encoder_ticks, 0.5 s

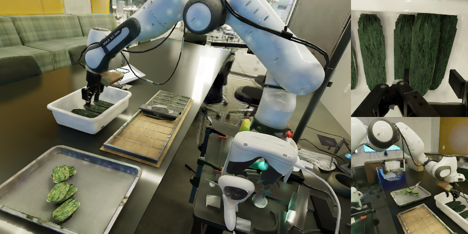R joints 11 53 -9 -80 13 145 -10, 776 59 125, 21 3 -98, -12 99 1, 59. Camera 123 716 586, 28 -82 -50, -92 -38 12
2177,2656,1946,1136,2199,3696,1932,59

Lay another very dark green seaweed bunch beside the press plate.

2179,2721,1942,1215,2193,3671,1949,58
